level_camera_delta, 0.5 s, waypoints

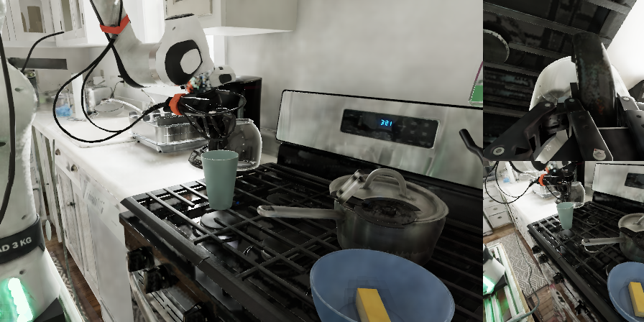R -61 226 959, 22 92 33, -84 1 55, 30. Camera 379, 0 28 96, 100 0 0

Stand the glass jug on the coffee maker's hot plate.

R362501663503522498470
